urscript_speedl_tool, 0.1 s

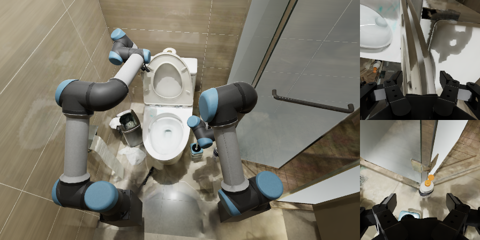R 229 1155 646, 52 83 19, 35 0 -94, 80. L -214 876 1007, 47 88 10, -10 -7 99, 62. Camera 1641, 0 84 55, 100 0 0

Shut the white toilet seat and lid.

speedl(in_tool([0.000, 0.000, 0.000, 0.00, 0.00, 0.00]), a=5) # right
rq_move(13) # right
speedl(in_tool([0.002, -0.048, -0.017, -0.13, -0.02, 0.07]), a=5) # left
rq_move(117) # left
